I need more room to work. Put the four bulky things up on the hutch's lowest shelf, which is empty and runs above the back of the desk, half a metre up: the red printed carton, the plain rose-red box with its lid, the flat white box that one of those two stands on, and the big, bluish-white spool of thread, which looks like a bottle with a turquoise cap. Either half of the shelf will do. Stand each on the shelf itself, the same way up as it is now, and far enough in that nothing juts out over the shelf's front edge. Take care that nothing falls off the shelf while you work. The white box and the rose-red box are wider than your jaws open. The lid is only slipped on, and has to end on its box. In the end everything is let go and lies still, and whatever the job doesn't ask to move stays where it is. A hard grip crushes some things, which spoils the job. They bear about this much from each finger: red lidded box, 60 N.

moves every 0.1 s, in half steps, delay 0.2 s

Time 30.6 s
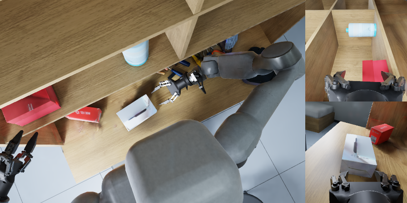C581 R501823303423548458443479579067e609710315 L420680261542499591504600499088e445622151

R466504482499494502500
R464502481499486502500
R451500483500478500500
R440498483500474500500
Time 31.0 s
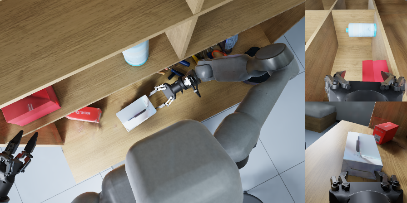C581 R497826299425548454439480577067e605715317 L420680261542499591504600499088e445622151

R433494481501472503500e440530526
R434496477501472503500e442534520
R436498471501474503500
R440498466499474502500
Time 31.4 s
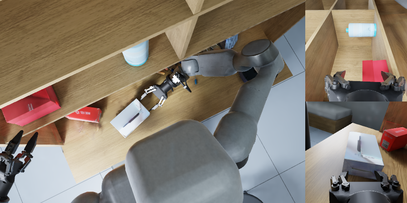C581 R487826295436549441426480564067e594719322 L420680261542499591504600499088e445622151

R443498463499472502500
R440496466501472503500
R441496456501476503500e441534505
R443496446499478502500e450538497
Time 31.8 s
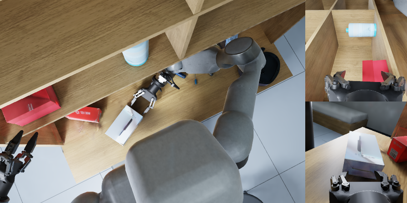C581 R478826288448548430415480549067e582724326 L420680261542499591504600499088e445622151

R450498432497488501500
R454500420
R459496411
R459494411
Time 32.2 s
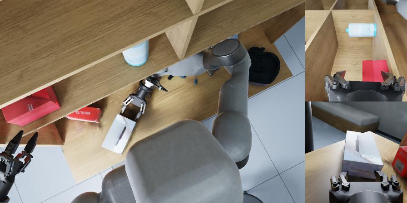C581 R468826277454549426411480541067e574729326 L420680261542499591504600499088e445622151

R463496417e490530486
R467496425e490530486
R469494436
R472494441
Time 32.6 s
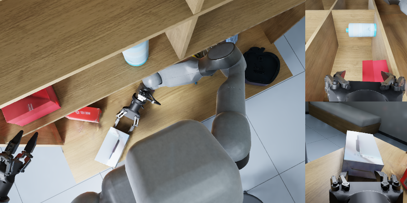C581 R461826262454549425411480541067e571733324 L420680261542499591504600499088e445622151

R475496449
R477496452
R485498469
R493498483
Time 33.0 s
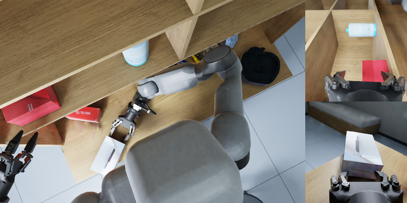C581 R457826254454548425411480541067e569736323 L420680261542499591504600499088e445622151

R498500495
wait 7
R512486519
R525474538
R515462565499526497500
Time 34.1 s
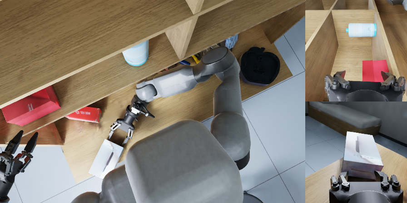C581 R457825251455547424411480540067e570736323 L420680261542499591504600499088e445622151

R500456578496550494500
R495456568491562490500
R487462561489568490500
R481462548489568490500
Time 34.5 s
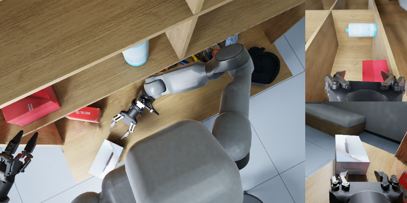C581 R456818263440548436422483560067e580732322 L420680261542499591504600499088e445622151

R478466543487568489500
R473464539487568489500
R470468538489566488500
R464474530491558490500
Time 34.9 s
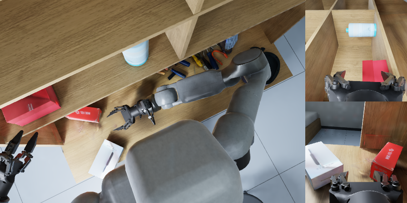C581 R448811277418551474467495594067e592733317 L420680261542499591504600499088e445622151

R459478521490552492500
R459490513492538493500
R458494504493526495500
R474498501496514499500
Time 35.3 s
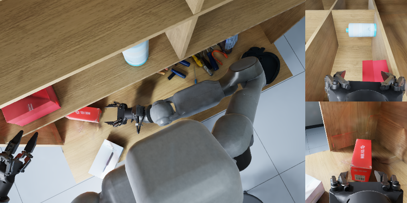C581 R442808286418557504505500600067e590741313 L420680261542499591504600499088e445622151

R489498496
hold
R501502504
R501502504
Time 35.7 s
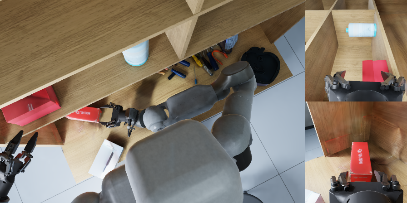C581 R438807286418557508511502599067e585746311 L420680261542499591504600499088e445622151

R501502504
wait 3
R496506501500500500523
R489512500500498500523
R485516501500498500517
R480516502500498500505
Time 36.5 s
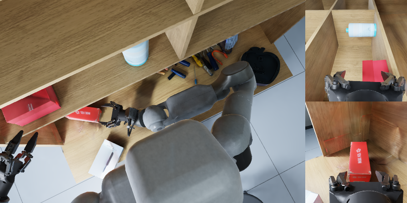C581 R438809287419558508511502599086e584746311 L420680261542499591504600499088e445622151

R468522501
R454528503
R453528502
R455526501
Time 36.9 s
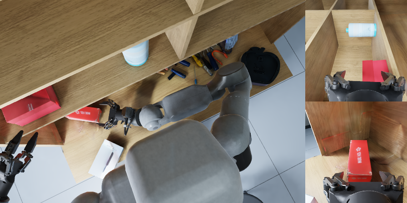C581 R432814288419558508511502599090e580749311 L420680261542499591504600499088e445622151

R461520501
R468516501
R481506500502500501460
R492500499502500501460
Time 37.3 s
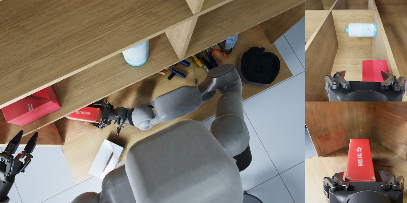C581 R425819288419558508511502599090e573752310 L420680261542499591504600499088e445622151

R497498497500500500465
R499498497500500500482
R499498497500500500482
R499500497500500500482
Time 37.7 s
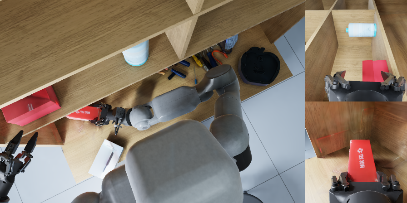C581 R424819289419558508511502599064e572752310 L420680261542499591504600499088e445622151

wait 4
R500472500
R500444500
R518412504499494504490
R538396511497490508490
R574394519495486507490
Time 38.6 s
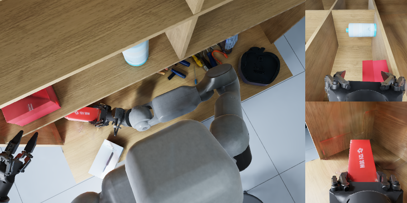C581 R425810286419558505509503600064e576748312 L420680261542499591504600499088e445622151

R596396523493484508490
R613402529494486506490
R621410530492488504490
R626416527492488504490
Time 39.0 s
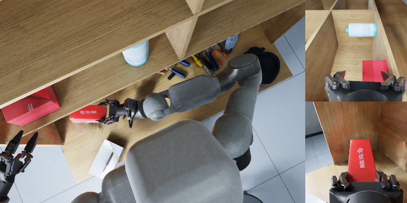C581 R442790286416554491496510599064e595732314 L420680261542499591504600499088e445622151

R627418530494490504490
R627422530495494502490
R626420527495496502490
R625418525496496501490
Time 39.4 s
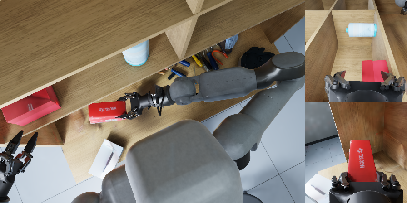C581 R466774287416550478485518597064e620709304 L420680261542499591504600499088e445622151

R624418527498498499490
R620414527500500500490
R618412527500502500490
R612406526501506498490
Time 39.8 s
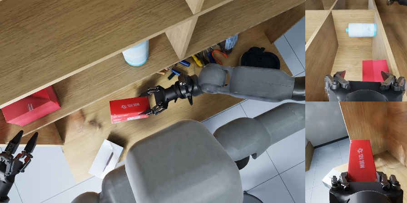C581 R487759288417548471480522595064e635690284 L420680261542499591504600499088e445622151

R607402527501510496490e521452331
R603394521506514496490e508470320
R596388521509518499490
R592386515513524498490
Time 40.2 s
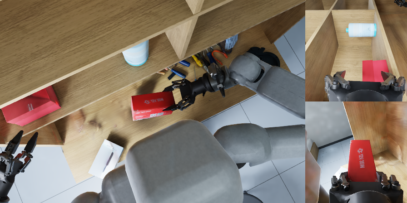C581 R509740289417548471481525595064e641677253 L420680261542499591504600499088e445622151

R592386511514530496490
R590382510518540498490
R586380513522548499490
R587380518522552499490
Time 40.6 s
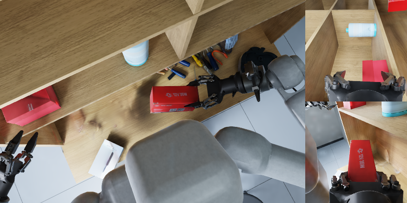C581 R528715290414551490499519598064e632674214 L420680261542499591504600499088e445622151

R590380521521552501490
R591386536517548500490
R591390549511542498490
R572406578506536494490e473424499
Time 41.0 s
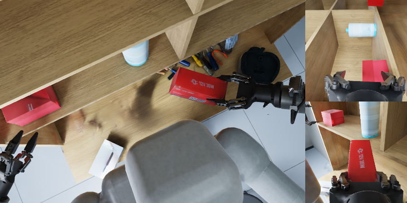C581 R545692295417550524532507595064e616674188 L420680261542499591504600499088e445622151

R555420604501534490490e484390528
R521446622496530488490
R494456631496526488490
R468478629496520492490e482370581
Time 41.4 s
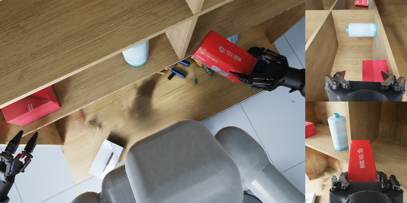C581 R557675315428553546555503583064e610659190 L420680261542499591504600499088e445622151

R455488628496518494490e464366585
R453516615494518494490
R451528604498514495490
R460538571497508497490
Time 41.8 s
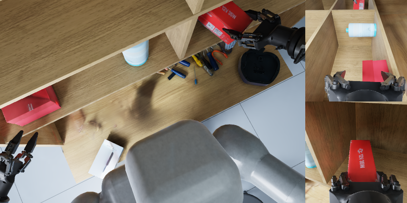C581 R550672342438556555567501574064e608638205 L420680261542499591504600499088e445622151

R469538546496504499490e476454549
R483520524e479470522
R497510508
R504498501
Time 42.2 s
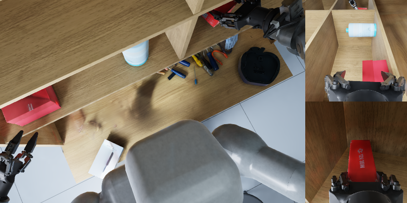C581 R543678353441558556570502571064e606628216 L420680261542499591504600499088e445622151

R504496501
R504496501
R501496503
hold
R502516501
R503534499
R502540494
R499532496
